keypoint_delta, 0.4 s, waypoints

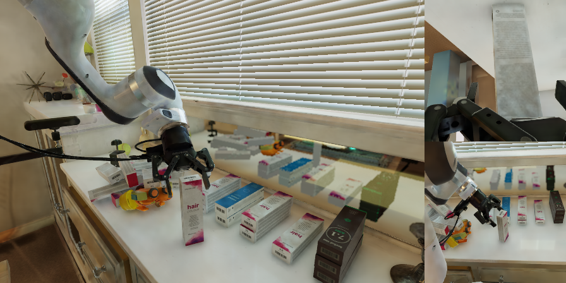R -57 266 489, 27 67 -69, 93 -1 36, 87. Camera 388, -1 28 96, 100 2 0

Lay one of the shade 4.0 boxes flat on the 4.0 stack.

R512459431449572617458573617
